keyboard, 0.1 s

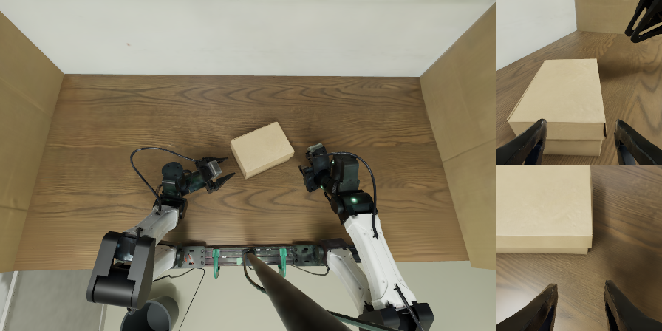R 217 737 248, -32 71 63, 89 0 45, 35. L -41 745 241, 87 18 46, 46 7 -89, 50. Camera 903, 3 95 32, 100 -3 0

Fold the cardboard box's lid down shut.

esc
